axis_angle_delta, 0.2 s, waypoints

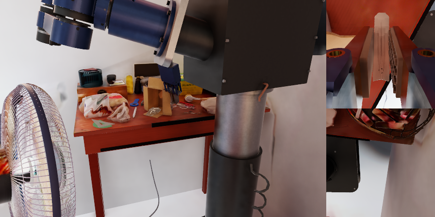R 333 -426 259, 2 1 -100, 0 -100 -1, 75. L 347 15 94, 20 -30 -93, -92 -37 -8, 11. Camera -552 466 405, 86 -38 -33, -40 -92 0

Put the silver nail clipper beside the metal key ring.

right rotation: 0.33 -0.33 -0.88 0.1
left position: -0.6 -4.8 -1.5; rotation: -0.42 0.06 0.91 12.0; gripper: 0.0
